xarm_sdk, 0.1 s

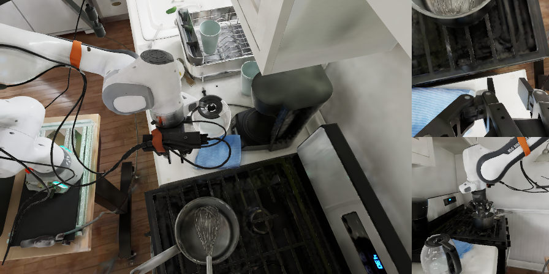R 471 -103 200, 0 -32 -95, -100 4 -1, 34. Camera 536 -408 958, 4 44 -90, 99 -10 0
arm.set_servo_cartesian([470.9, -102.7, 200.2, -179.2, -18.8, -92.6])
arm.set_gripper_position(327)

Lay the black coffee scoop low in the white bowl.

arm.set_servo_cartesian([445.4, -62.0, 194.3, -180.0, -17.6, -93.5])
arm.set_gripper_position(278)
